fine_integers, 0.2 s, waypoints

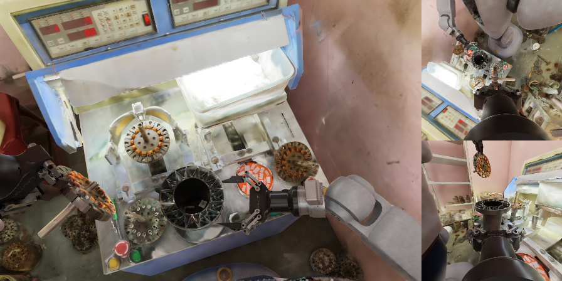R 290 3 105, 24 91 -33, 97 -25 -1, 101. L 284 248 394, 18 -11 -98, -57 80 -19, 13. Camera 118 54 832, 42 -8 -90, -18 -98 0
28952,341,10523,-16728,-12872,-11771,10100,28434,24757,39392,-9205,28505,-2358,1297

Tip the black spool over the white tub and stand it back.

28746,657,10349,-16707,-13105,-11708,10100,28417,24761,39407,-9205,28501,-2365,0
